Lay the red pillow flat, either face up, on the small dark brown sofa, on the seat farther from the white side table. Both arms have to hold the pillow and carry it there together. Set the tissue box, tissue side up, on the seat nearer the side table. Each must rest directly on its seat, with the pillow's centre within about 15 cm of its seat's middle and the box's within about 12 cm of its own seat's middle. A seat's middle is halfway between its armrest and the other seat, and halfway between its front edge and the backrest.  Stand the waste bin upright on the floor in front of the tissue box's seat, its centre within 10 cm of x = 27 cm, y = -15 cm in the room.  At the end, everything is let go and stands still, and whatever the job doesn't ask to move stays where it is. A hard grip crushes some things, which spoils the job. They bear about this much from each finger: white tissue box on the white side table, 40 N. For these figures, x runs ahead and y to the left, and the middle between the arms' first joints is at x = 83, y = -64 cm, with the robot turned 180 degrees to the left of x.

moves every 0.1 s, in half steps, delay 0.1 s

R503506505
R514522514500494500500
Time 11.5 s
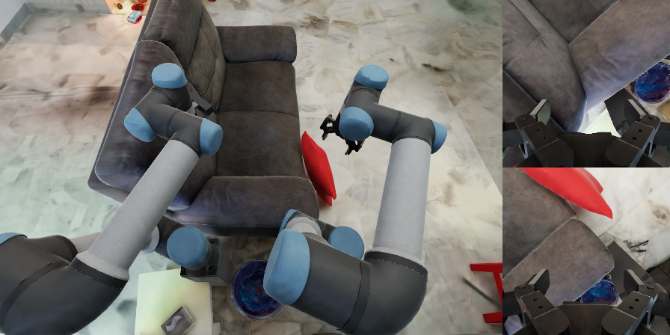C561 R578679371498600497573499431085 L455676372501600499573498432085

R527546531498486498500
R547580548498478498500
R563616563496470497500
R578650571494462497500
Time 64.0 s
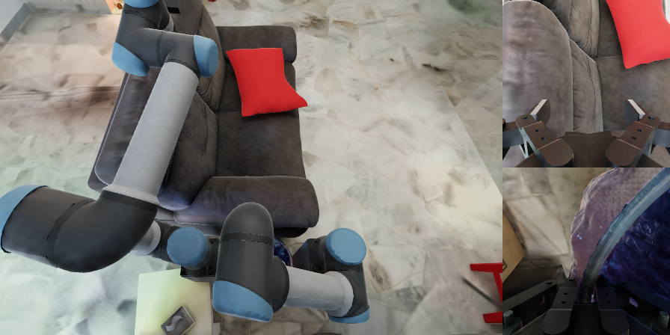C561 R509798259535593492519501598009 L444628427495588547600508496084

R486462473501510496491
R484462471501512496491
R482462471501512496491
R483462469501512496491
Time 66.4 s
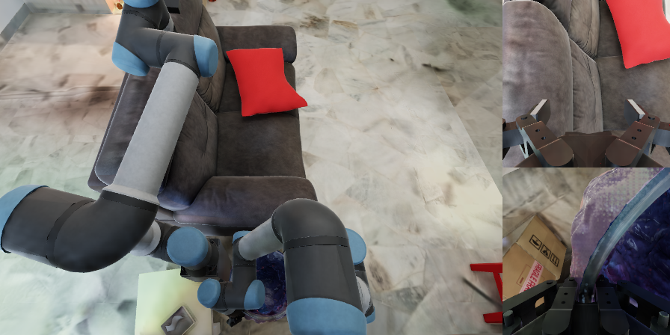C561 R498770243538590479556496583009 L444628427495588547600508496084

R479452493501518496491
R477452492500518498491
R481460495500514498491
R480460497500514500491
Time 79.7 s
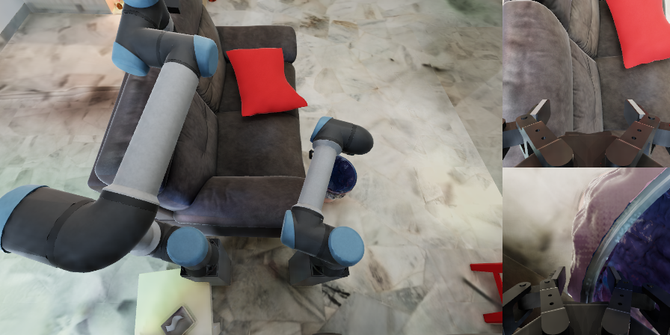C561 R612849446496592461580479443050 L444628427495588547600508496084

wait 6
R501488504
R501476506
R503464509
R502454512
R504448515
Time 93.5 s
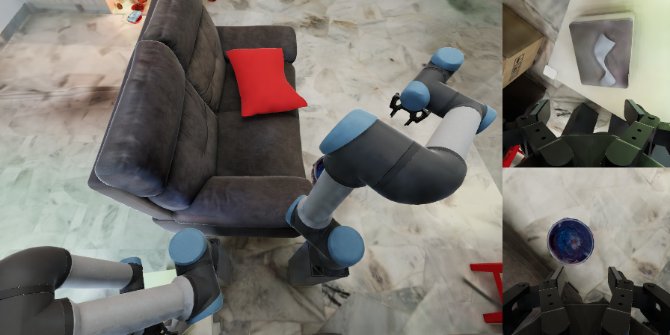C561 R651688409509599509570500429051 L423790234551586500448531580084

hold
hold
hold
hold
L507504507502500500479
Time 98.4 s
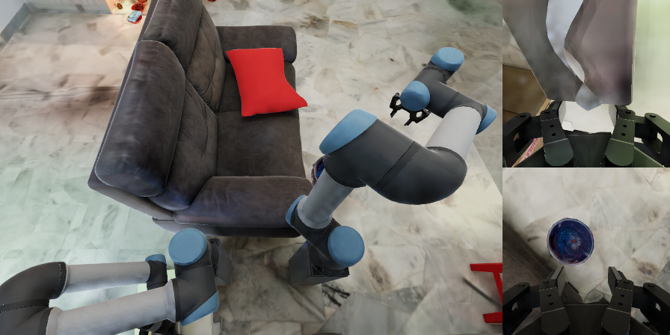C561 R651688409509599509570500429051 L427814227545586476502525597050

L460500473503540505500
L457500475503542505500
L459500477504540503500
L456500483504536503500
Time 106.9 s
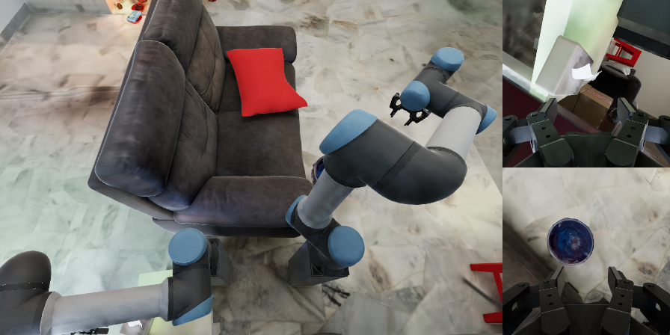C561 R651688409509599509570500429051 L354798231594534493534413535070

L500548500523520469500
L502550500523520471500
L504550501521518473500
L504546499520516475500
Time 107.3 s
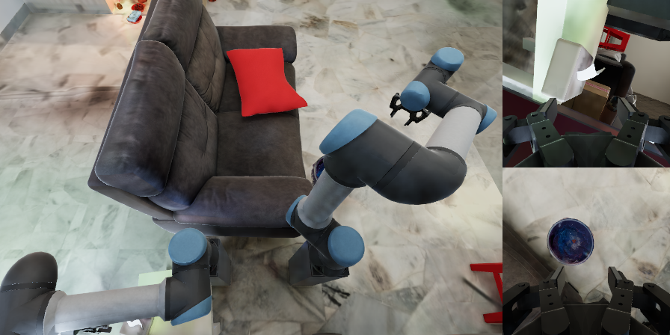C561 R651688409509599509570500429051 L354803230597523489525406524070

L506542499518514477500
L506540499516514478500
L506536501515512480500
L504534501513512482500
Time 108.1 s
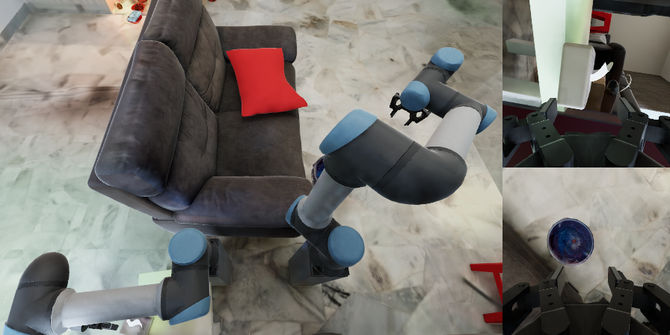C561 R651688409509599509570500429051 L355810230598510481512401510070

L502522500508508489500
L502520500508508491500
L502520500508506491500
L504518501505506493500
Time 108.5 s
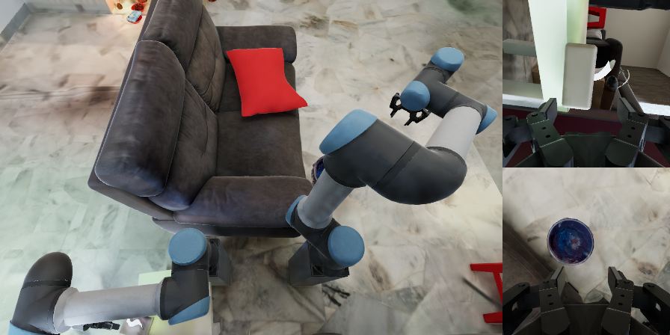C561 R651688409509599509570500429051 L355812230598507479508401507070

L504518501505506493500
L504516501505506493500
L502516500505506493500
L502514502503504492500
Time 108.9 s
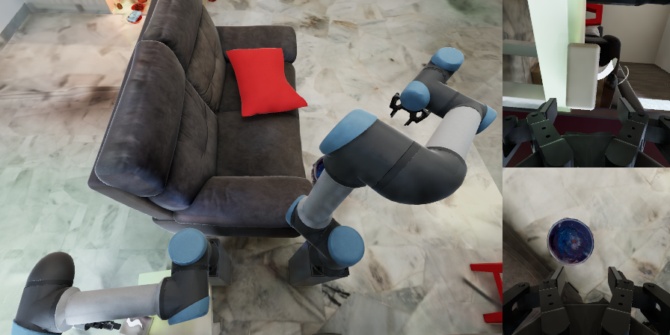C561 R651688409509599509570500429051 L355813230597505478506400504070

L502514502503504494500
L502514502503504494500
L502514500503504494500
L502514500505504495500
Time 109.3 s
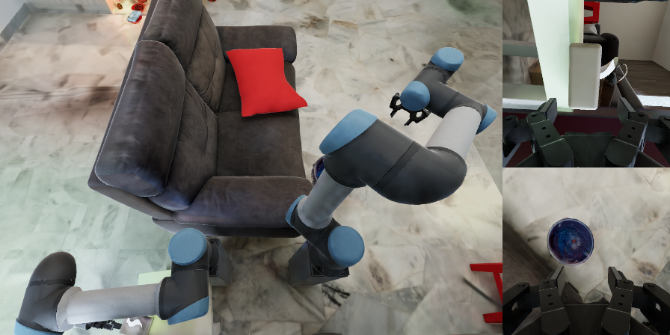C561 R651688409509599509570500429051 L355814230597503477504400503070

L502514500505504495500
L502514500505504495500
L502514500503504494500
L502514502503504494500
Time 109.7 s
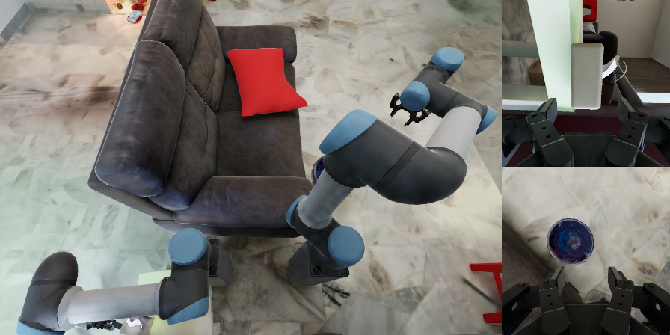C561 R651688409509599509570500429051 L355815230597502476502400501070

L502512502503504496500
L502510502
L502508502
L502506502
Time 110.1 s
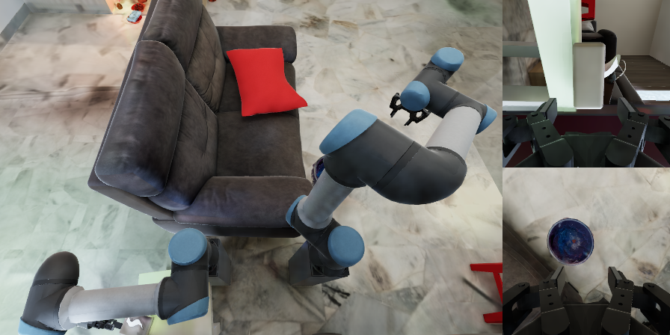C561 R651688409509599509570500429051 L355816230597501475501400500070

L502506500
L502506500
L502504500
hold
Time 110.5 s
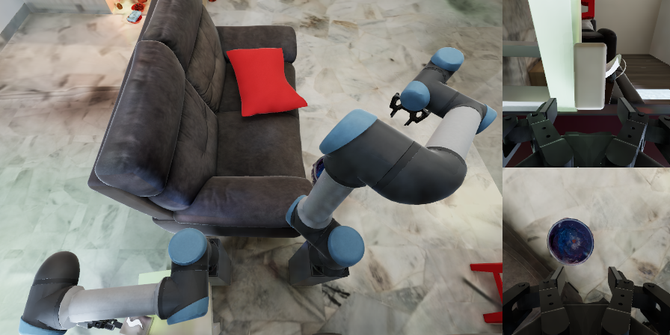C561 R651688409509599509570500429051 L356816230597500474500400500070

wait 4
L511498498
L523498494
L534496491
L540494488
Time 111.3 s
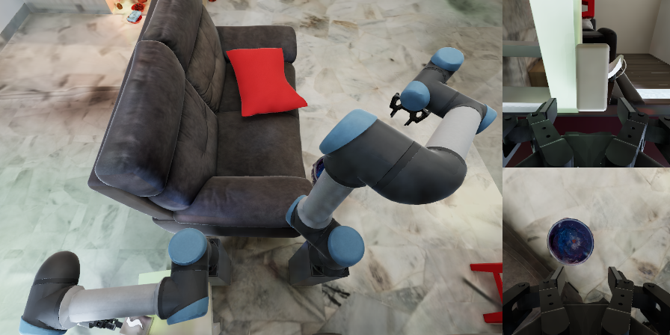C561 R651688409509599509570500429051 L357817230596500474500400500070

L545492487
L545492487
L543492487
L541492486
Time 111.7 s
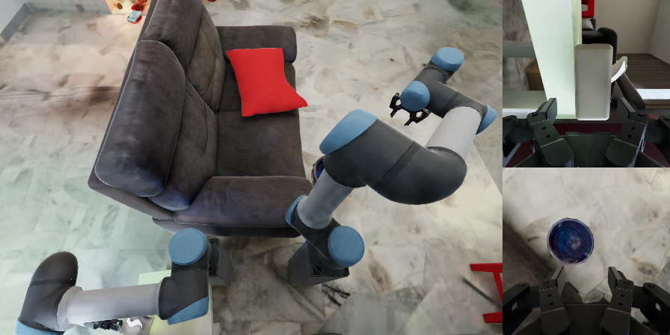C561 R651688409509599509570500429051 L363817228596500474500400500070

L532492489
L526492490
L522494491
L513494494500500500460
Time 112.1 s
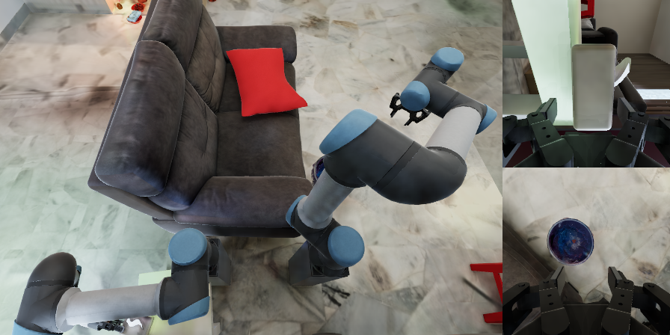C561 R651688409509599509570500429051 L367817227596500474500400500070

L509494495500500500460
L503494496500500500460
L501494496
L499494496500500502460
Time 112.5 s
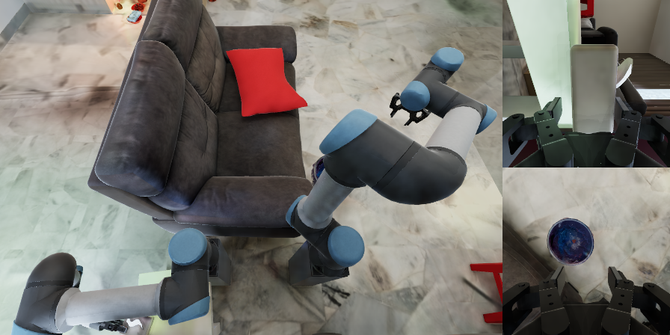C561 R651688409509599509570500429051 L368817227596500473499400500045

L498494498500498502460
L500494498500498502466
L500494498500498500465
L500494498500500500465
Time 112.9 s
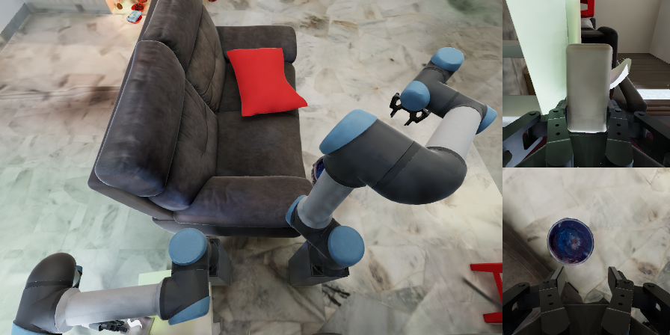C561 R651688409509599509570500429051 L368816227596500474500400500035

L500496500
L498496500
L498496500
hold
L498486500
L500474500
L500464500
L500458500
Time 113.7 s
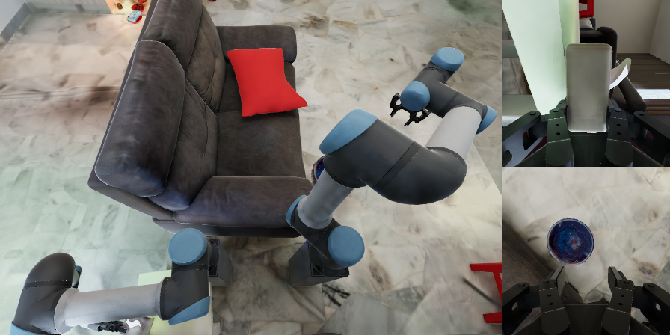C561 R651688409509599509570500429051 L368814227596500474500400500035

L500454500
L500454500
L500466500
L500476500
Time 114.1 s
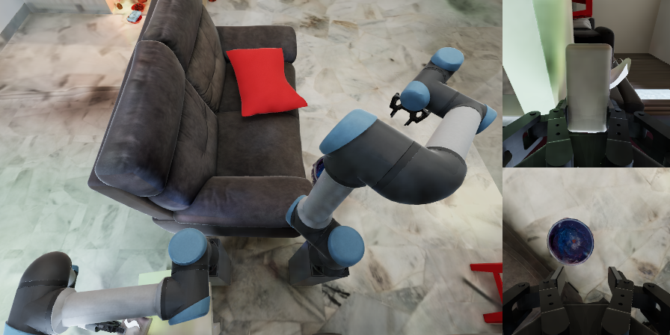C561 R651688409509599509570500429051 L368809227596500474500400500035

L500486500
L500494500
hold
hold
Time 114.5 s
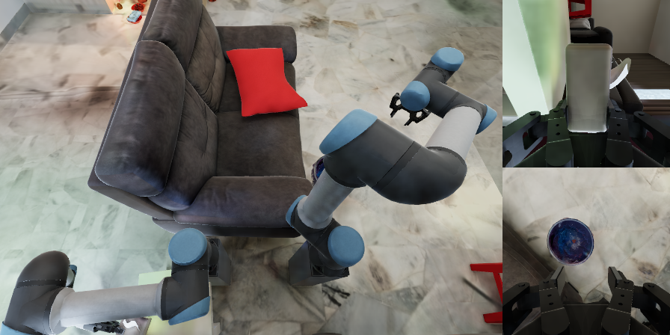C561 R651688409509599509570500429051 L368807227596500474500400500035

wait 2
L489488508
L452450531500506502490
L404390569499514504490
L350318622501524506490
L369338610501522506490
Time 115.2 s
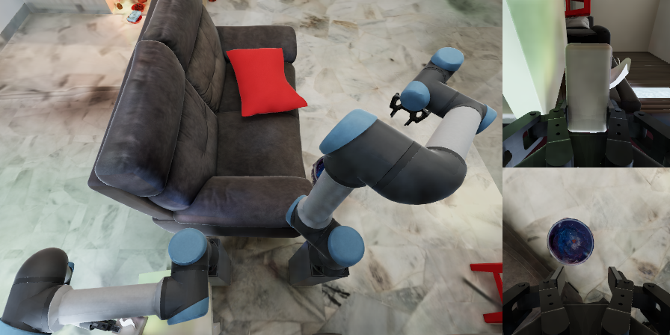C561 R651688409509599509570500429051 L363801230596500471500400500035

L346278659503530509490
L386328627503524507490
L373260682505532507490
L407312645503524507490
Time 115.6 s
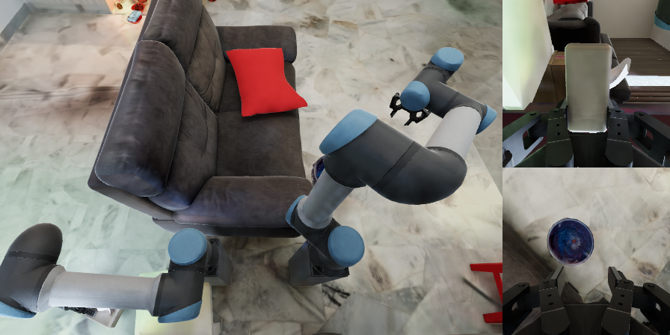C561 R651688409509599509570500429051 L344775248591503460503400499035

L406236704505532507490
L433292661505526507490
L455342624503520505490
L468280671505528507490
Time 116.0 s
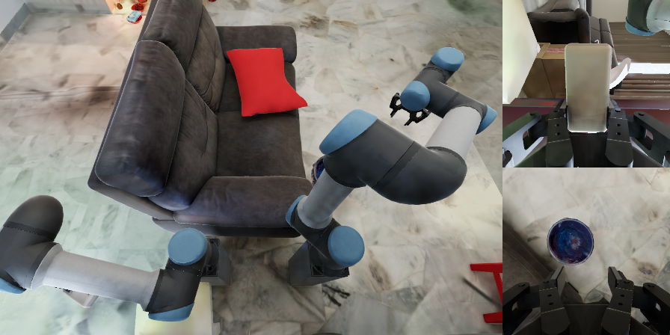C561 R651688409509599509570500429051 L334749268586506449505400497035

L480326635503522505490
L498236698507532507490
L507288657505526505490
L509338619505520505490
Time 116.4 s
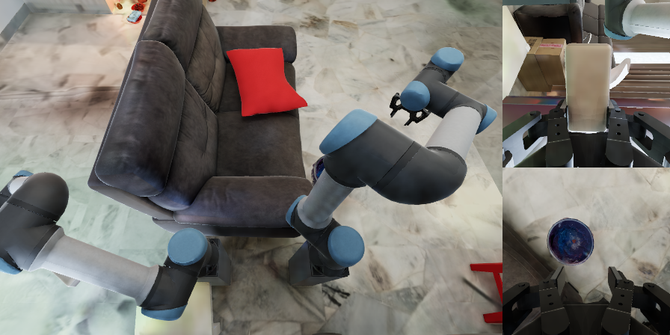C561 R651688409509599509570500429051 L332724287580509440506400494035

L538280650507528505490
L536328615505522505490
L572254654507530505490
L564306620505524505490
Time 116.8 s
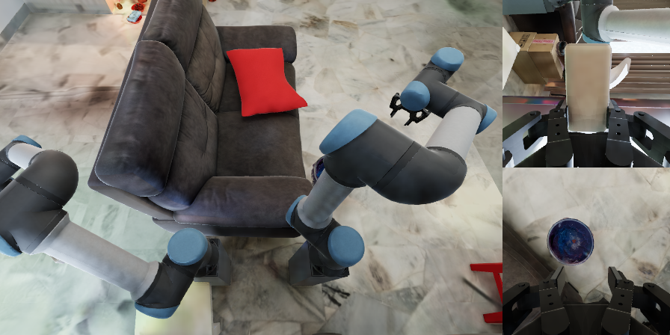C561 R651688409509599509570500429051 L335701302573511432507401491035

L600258634507530505490
L581316598508524503490
L609286599508528503490
L624282585510530504490
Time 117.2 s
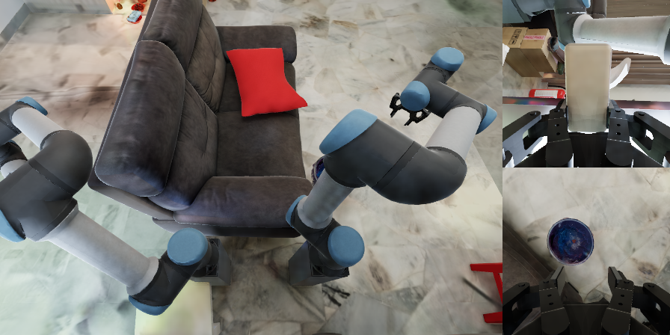C561 R651688409509599509570500429051 L346675317565514425508401488035

L603328563508524503490
L601342551508522501490
L580380533506516501490
L557418522504512501490
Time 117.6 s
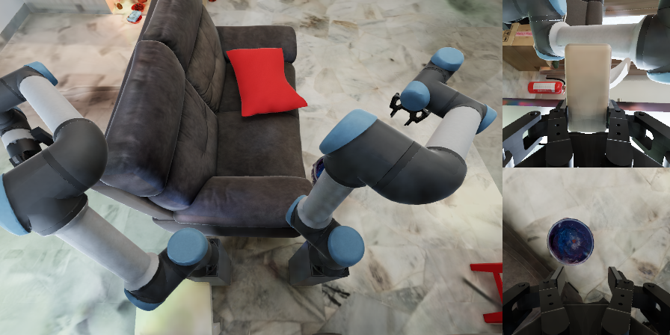C561 R651688409509599509570500429051 L358654324556517419507401484035

L536448514502508500490
L519472509
L509486506
L503494505
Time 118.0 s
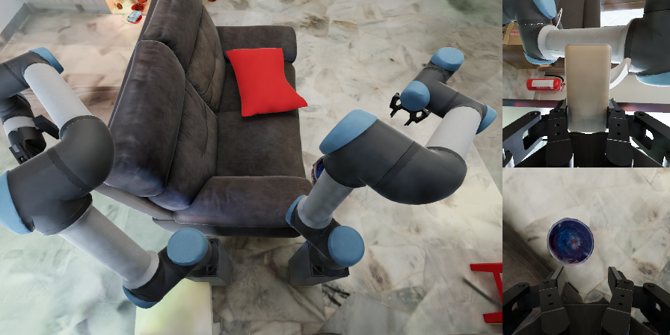C561 R651688409509599509570500429051 L362648325554517417507402484035

L501496504
hold
L503498509502502500490
L510496524504510501490
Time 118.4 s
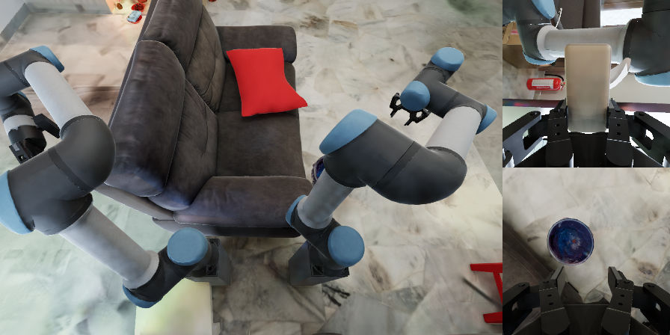C561 R651688409509599509570500429051 L363647326553518417507402483035

L522494550506522501490
L538490579508536501490
L555484610510552502490
L577480638512566502490
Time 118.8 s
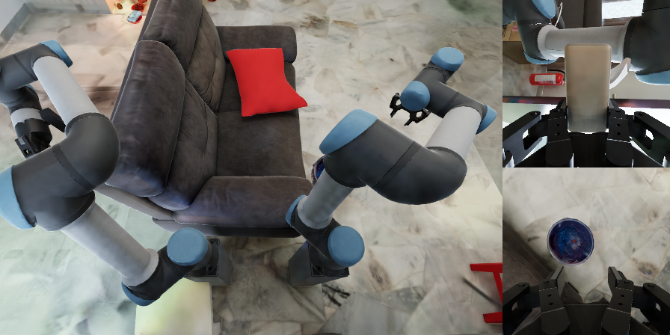C561 R651688409509599509570500429051 L366646333545520413505402480035

L600476658514580502490
L624472672514590500490
L647470678516598499490
L668468677516604499490
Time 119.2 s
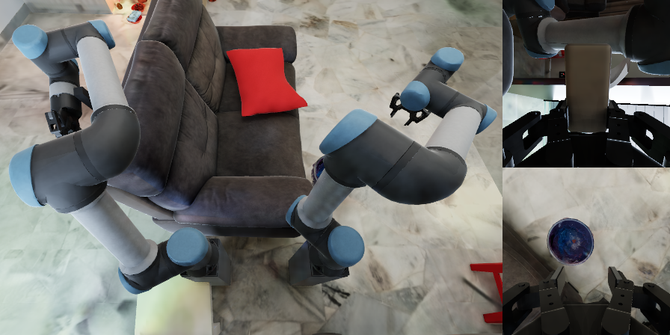C561 R651688409509599509570500429051 L378643352513525404498403474035

L687466668517608497490
L701466656517608495490
L658474613513582496490
L662474597511580496490
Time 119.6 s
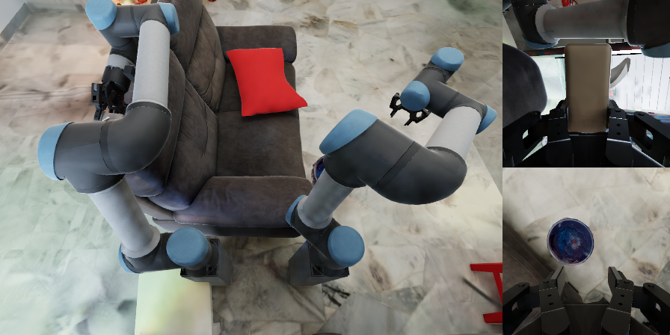C561 R651688409509599509570500429051 L401638372472532410484406471035

L665474584511578496490
L674474577509580495490
L674474567509578495490
L661478555509572495490
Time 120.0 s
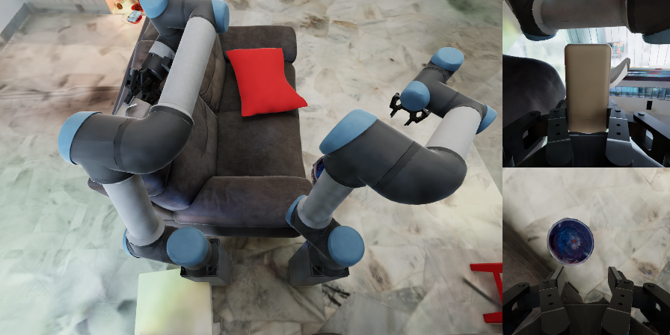C561 R651688409509599509570500429051 L421635382445536425473407474034

L635482540507560495490
L601486527505544497490
L564492517503528496490
L537496508502516498490
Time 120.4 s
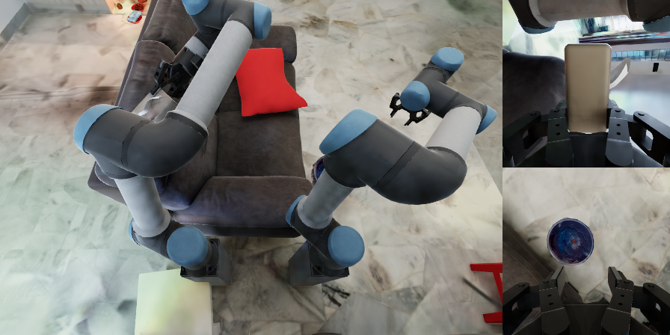C561 R651688409509599509570500429051 L436633387430539440466408479034

L517498505502508498490
L508500503
hold
hold
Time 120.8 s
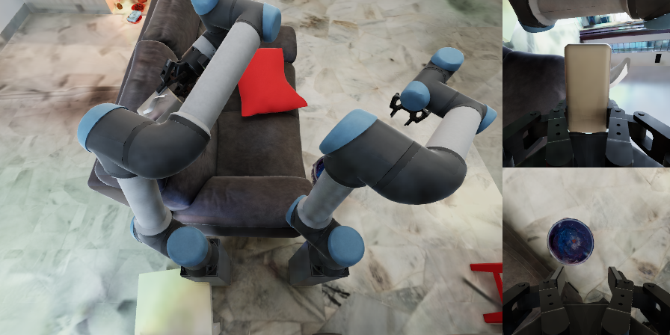C561 R651688409509599509570500429051 L438632387429540443465409479035

hold
L506512515500504500490
L526540553500512500490
L560586607500522500490
L604644669500536500490
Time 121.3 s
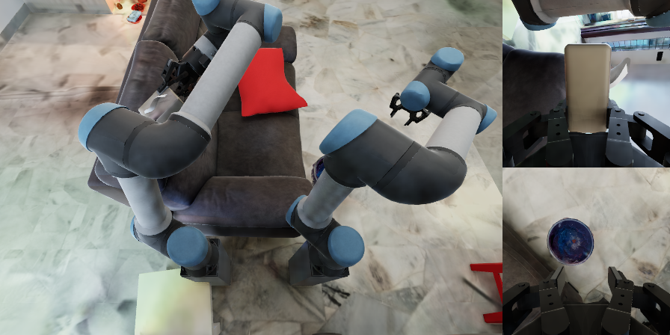C561 R651688409509599509570500429051 L440635391427541445464409480034

L593630649500532500490
L630680687502542500490
L601642640500532500490
L641698677502544500490
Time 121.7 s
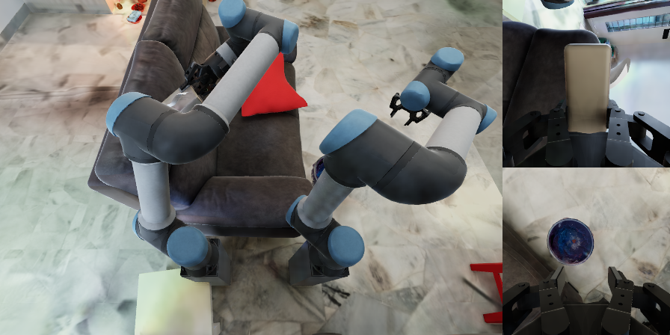C561 R651688409509599509570500429051 L453652411420542458461409485034

L612658634500534500490
L655720667502546502490
L623676627500536502490
L666740653502548502490
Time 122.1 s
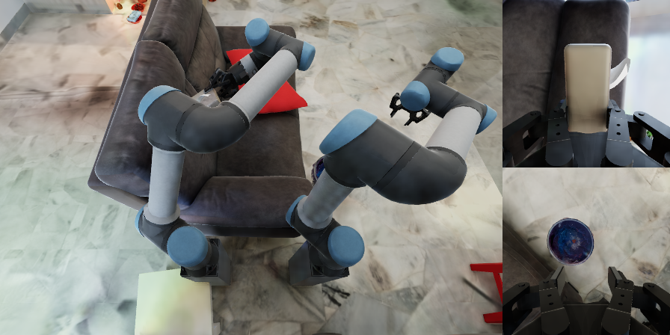C561 R651688409509599509570500429051 L469674430414542472459409491034

L630690612502538502490
L667752629502548502490
L629698594502538502490
L662752601501546504490
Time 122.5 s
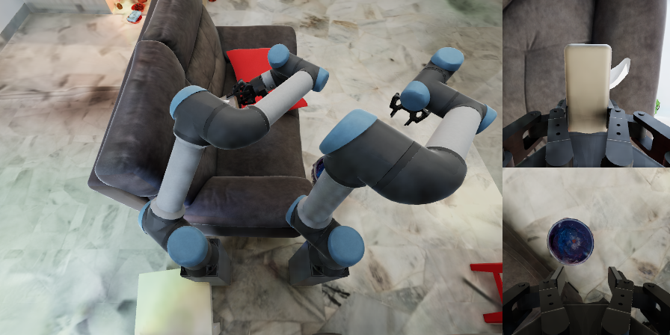C561 R651688409509599509570500429051 L486699445410542489458409497034

L622696573501536504490
L646742574501544506490
L609688552501532504490
L626720549501538504490
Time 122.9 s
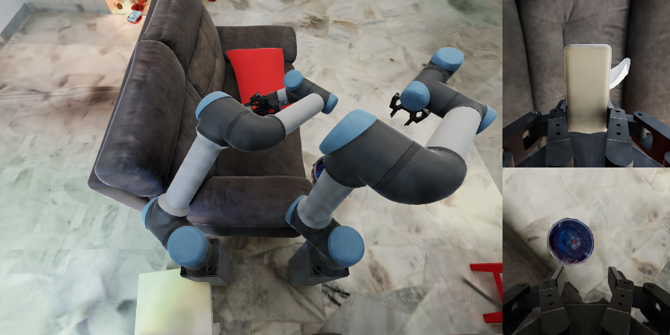C561 R651688409509599509570500429051 L503725455409540505460409503034

L627732541503540507490
L601686529501532504490
L592676521501530504490
L567638513501522504490
